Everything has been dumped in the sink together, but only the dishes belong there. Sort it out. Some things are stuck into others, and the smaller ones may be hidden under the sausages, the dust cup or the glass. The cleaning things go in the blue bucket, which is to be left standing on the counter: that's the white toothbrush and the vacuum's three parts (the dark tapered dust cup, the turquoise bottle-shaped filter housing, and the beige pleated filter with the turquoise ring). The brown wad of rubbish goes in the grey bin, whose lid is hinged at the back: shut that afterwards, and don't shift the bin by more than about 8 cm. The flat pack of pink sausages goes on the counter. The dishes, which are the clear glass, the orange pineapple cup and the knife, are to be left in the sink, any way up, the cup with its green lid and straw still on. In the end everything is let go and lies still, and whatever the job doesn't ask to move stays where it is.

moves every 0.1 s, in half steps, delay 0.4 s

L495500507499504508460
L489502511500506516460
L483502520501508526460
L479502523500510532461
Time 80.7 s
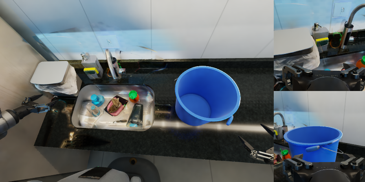C563 R592648278459529587590498543103e561657153 L371652323525561575595499469104e358556192

L477502525501512536473
L475502527503512538485
L477504525503510538500
L479504523503510538500e511492523
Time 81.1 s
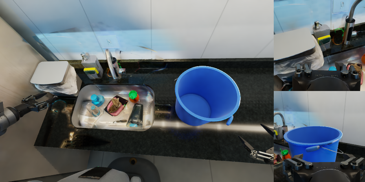C563 R592648278459529587590498543103e561657153 L368653326520564574593513464057e360554195

L483506520503510538500e503496520
L484504520505508536500
L484508516505508538500
L485512512503510538500
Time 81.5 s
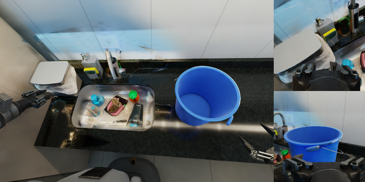C563 R592648278459529587590498543103e561657153 L363653331507567574582538458037e366551201

L489514509505508536500e495500521
L489510511507508537500e482504518
L493514509507508535500
L493514507506506533500
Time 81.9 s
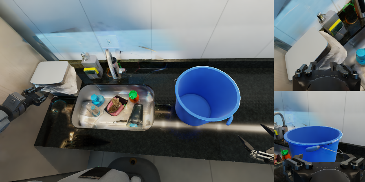C563 R592648278459529587590498543103e561657153 L358653335493564577565561455037e369549206

L496514499501504522500e484504518
L498512498503504520500e472508514
L495504507509506525500
L498514500503504522500
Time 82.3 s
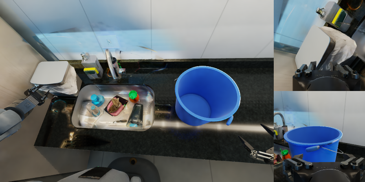C563 R592648278459529587590498543103e561657153 L355653339481555581544579457037e370548211

L497516496502502518500e485506526
L496508503505504520500e475508527
L500512498502504514500
L500508498501502510500
